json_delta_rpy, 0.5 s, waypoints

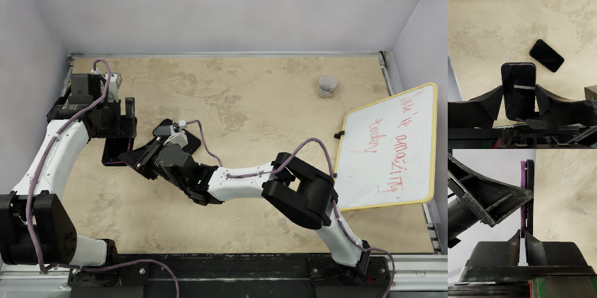R 260 263 157, 60 77 -20, 0 -25 -97, 8. L 340 291 155, 56 -9 -82, -4 -100 8, 75. Camera -157 11 957, 48 0 -88, 0 -100 0

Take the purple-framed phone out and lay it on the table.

{"right": {"position": {"x": -0.7, "y": 0.0, "z": 4.0}, "rotation": {"roll": -1.3, "pitch": -1.1, "yaw": 0.5}, "grip": 0.00}, "left": {"position": {"x": -0.4, "y": 1.0, "z": -17.4}, "rotation": {"roll": 1.1, "pitch": 0.2, "yaw": 0.6}, "grip": 0.66}}
